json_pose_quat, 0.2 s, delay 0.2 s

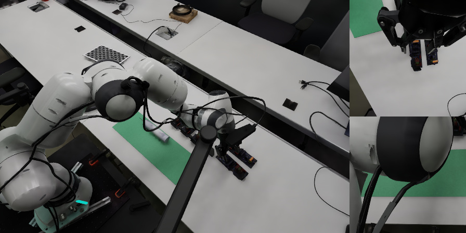R 602 -377 107, -10 -51 -85, 97 -24 2, 70. Camera 145 -435 977, 41 39 -82, 69 -73 0
{"arm": {"position": [0.602, -0.377, 0.107], "rotation": [0.175, 0.759, 0.592, -0.205], "gripper": 0.070}}

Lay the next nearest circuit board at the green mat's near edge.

{"arm": {"position": [0.610, -0.400, 0.095], "rotation": [0.194, 0.723, 0.624, -0.225]}}
